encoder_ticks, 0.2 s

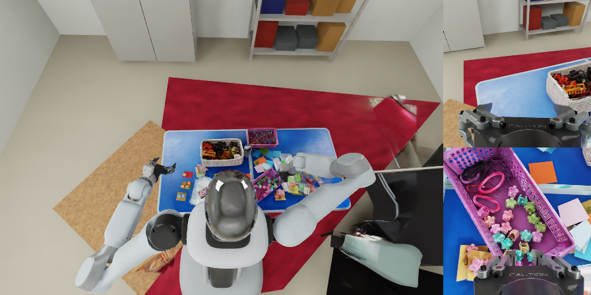R joints 43 36 -126 90 36 2 -30, 373 -331 52, 1 26 -97, 100 8 3, 28. L joints 102 -39 -54 -126 -51 32 2, 417 316 242, 77 -24 -59, -30 -95 -1, 101. Camera -117 35 1432, 46 -2 -89, 0 -100 2
2538,2454,609,3077,2462,2074,1710,28,3205,1606,1437,609,1467,2415,2072,101

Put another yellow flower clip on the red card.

2528,2459,613,3071,2465,2076,1714,27,3205,1606,1437,609,1467,2415,2072,101
